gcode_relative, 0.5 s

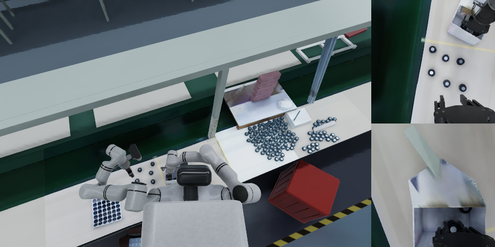R 221 142 24, -1 14 -99, -100 -7 0, 28. L 207 366 158, 0 0 -100, -86 -50 0, 43. Camera -190 3 1409, 51 2 -86, -1 -100 -2

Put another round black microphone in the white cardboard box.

T1 G91 G1 X4.4 Y1.5 Z11.7 A0.1 B-0.1 C0.0 S8.3
T2 G91 G1 X0.0 Y0.0 Z0.0 A0.0 B0.0 C0.0 S43.1
